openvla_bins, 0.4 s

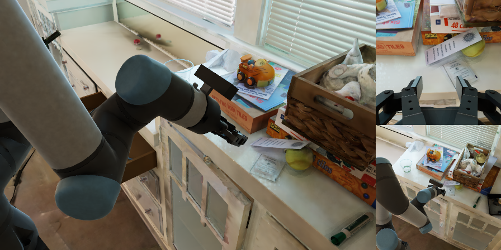R 100 16 650, 61 30 73, 54 51 -66, 47. Camera 908, 0 -79 -61

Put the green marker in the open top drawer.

192 173 79 114 116 147 140
